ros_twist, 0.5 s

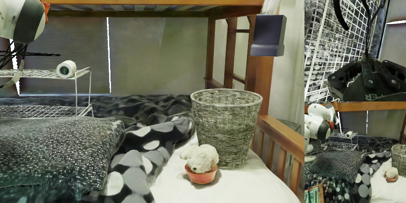R 427 762 452, 20 65 -73, 35 65 68, 7. Camera 17 -495 549, 67 70 -26, 72 -69 0

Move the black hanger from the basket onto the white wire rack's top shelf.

twist: {linear: {x: 0.028, y: 0.036, z: -0.085}, angular: {x: 0.01, y: 0.01, z: 0.01}}
gripper: {position: 0.000}
